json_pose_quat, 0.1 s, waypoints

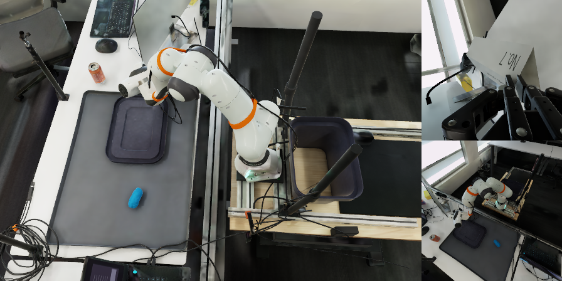R -493 -447 89, -76 45 -46, 38 -26 -89, 11. Camera 609 -148 1454, -45 -3 -89, -7 100 0
{"arm": {"position": [-0.493, -0.447, 0.089], "rotation": [0.446, -0.749, -0.412, 0.265], "gripper": 0.011}}

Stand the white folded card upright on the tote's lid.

{"arm": {"position": [-0.486, -0.439, 0.092], "rotation": [0.452, -0.749, -0.415, 0.249], "gripper": 0.000}}
